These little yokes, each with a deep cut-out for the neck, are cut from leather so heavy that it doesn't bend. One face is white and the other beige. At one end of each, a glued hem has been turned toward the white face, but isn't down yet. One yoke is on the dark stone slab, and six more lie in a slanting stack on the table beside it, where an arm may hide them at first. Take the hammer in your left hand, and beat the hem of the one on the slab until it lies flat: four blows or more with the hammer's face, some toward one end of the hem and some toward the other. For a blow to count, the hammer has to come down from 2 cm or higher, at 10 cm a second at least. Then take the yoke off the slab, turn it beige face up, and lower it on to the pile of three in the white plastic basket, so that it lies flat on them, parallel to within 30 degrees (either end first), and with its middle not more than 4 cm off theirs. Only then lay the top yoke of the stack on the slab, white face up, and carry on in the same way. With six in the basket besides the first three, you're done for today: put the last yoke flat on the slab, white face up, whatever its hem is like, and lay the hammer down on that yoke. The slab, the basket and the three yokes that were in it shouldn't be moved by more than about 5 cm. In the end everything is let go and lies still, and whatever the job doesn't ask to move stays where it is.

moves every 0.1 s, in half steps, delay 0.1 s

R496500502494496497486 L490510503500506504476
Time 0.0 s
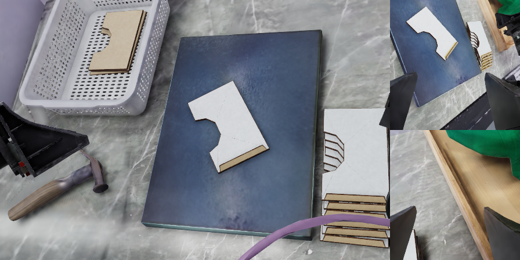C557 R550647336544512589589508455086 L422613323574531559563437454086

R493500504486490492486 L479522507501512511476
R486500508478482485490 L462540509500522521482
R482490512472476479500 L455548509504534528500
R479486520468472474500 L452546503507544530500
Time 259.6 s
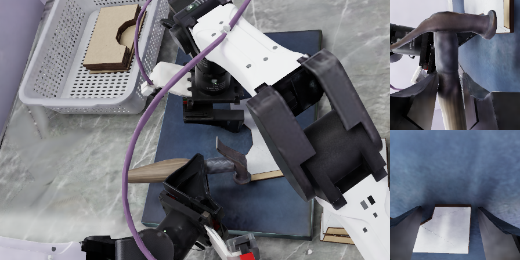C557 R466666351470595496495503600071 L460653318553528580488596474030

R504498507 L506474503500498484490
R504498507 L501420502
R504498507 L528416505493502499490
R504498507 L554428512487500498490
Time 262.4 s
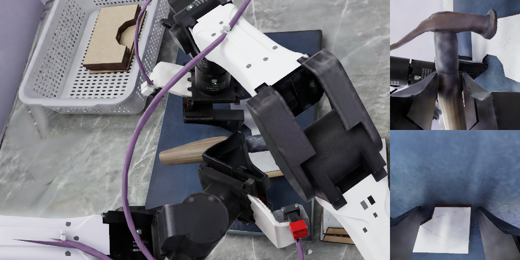C557 R466666351470595496495503600071 L479640321555535576494592462030

R504498507
R504498507 L479504495493498499490
R504498507 L460510494485496497490
R504498507 L431514490475494496490
R504498507 L406514490467492493490
R504498507 L404512491467490493490
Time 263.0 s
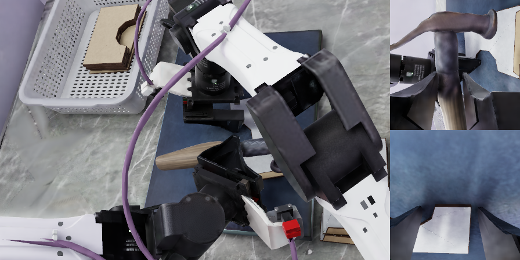C557 R466666351470595496495503600071 L473641320554541573496589454030

R504498507 L403520489465490494490
R504498507 L402534483462490498490
R504498507 L403544480462492500490
R504498507 L398544480460492501490
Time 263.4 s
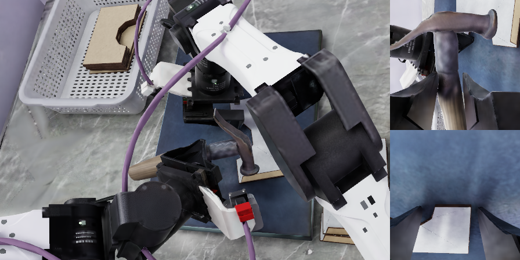C557 R466666351470595496495503600071 L461641320553549569504580440030

R504498507 L396542481459492500490
R504498507 L403542480462492500490
R504498507 L401544477462492500490
R504498507 L402546474460494501490
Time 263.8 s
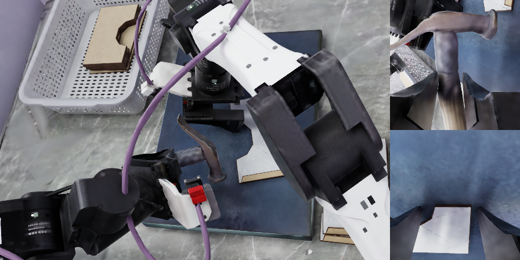C557 R466666351470595496495503600071 L448642319551558563511569428030

R504498507 L406548474460496501490
R504498507 L404548479458496502490
R504498507 L405550481455498502490
R504498507 L414552481458500502490
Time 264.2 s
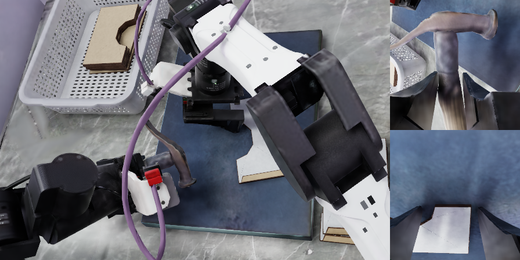C557 R466666351470595496495503600071 L434644320549566556518555419030

R504498507 L414554481457502501490
R504498507 L419552480455506502490
R504498507 L427550483457508501490
R504498507 L428546485458510498490
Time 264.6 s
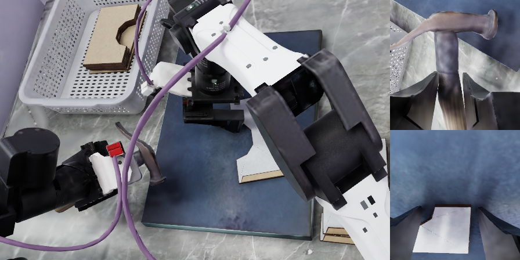C557 R466666351470595496495503600071 L418649323544575549529540413030

R504498507 L436538483458514493490
R504498507 L447530483460516490490
R504498507 L447522490461516487490
R504498507 L452516492461518483490
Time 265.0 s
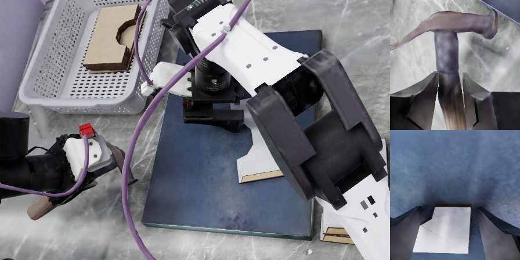C557 R466666351470595496495503600071 L404654325542583536534523409030

R504498507 L460514490463518482490
R504498507 L455518488463514482490
R504498507 L456520483461514478490
R504498507 L468516479463514479490
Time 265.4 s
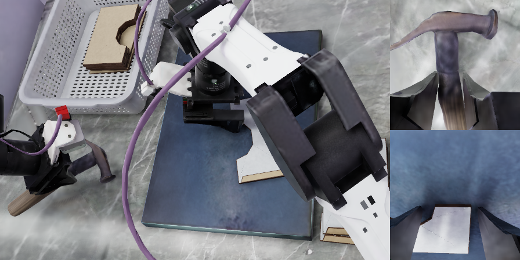C557 R466666351470595496495503600071 L392657329544587523537506407030

R504498507 L479526477463510479490
R504498507 L500532470467510477490
R504498507 L510534467466508475490
R504498507 L516522466474506478490
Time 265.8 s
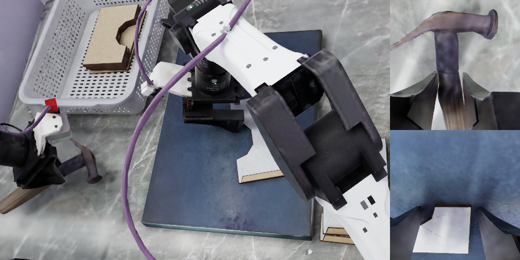C557 R466666351470595496495503600071 L384663331546588510537492407030

R504498507 L521516468482504480490
R504498507 L528512469487504480490
R504498507 L530516468485504481490
R504498507 L531520465484504479490
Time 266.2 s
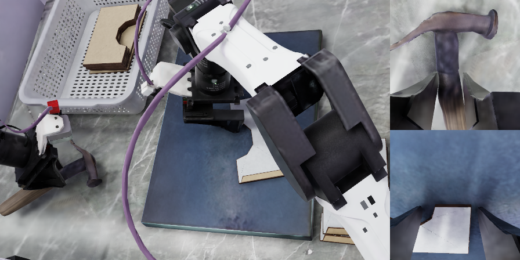C557 R466666351470595496495503600071 L383666331546588507537488408030

R504498507 L529520466485502481490
R504498507 L531520465487502480490
R504498507 L530522463485502481490
R504498507 L533522459485502481490
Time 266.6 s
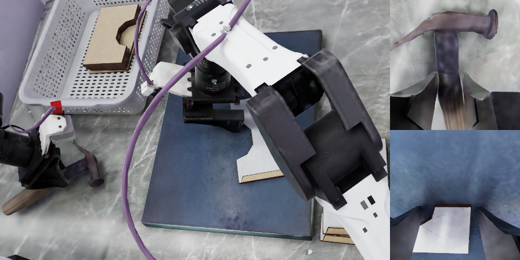C557 R466666351470595496495503600071 L383668332546588507536488408030

R504498507 L533518457485502481490
R504498507 L532512455485502481490
R504498507 L532508455485502481490
R504498507 L532508455485502481490
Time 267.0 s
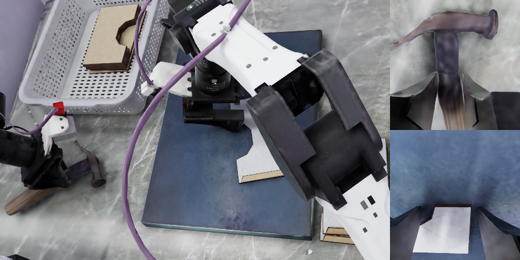C557 R466666351470595496495503600071 L383669332547588507536488408030

R504498507 L532508455485502481490
R504498507 L528506460486502483490
R504498507 L521502468489502488490
R504498507 L515500474490500490490
